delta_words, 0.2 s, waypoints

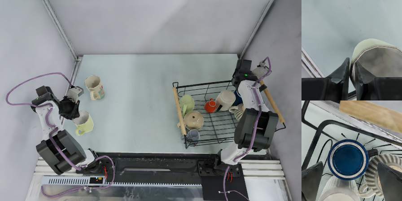R 474 810 536, 68 65 34, 45 -1 -89, 85. L -399 830 415, 28 85 45, 87 -2 -50, 7. Camera 966, -3 86 51, 100 3 0

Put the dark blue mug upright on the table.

R right 1 down 19 away 7 tipaway 1 L right 3 down 16 away 4 tipaway 1 tipright 1 close 7
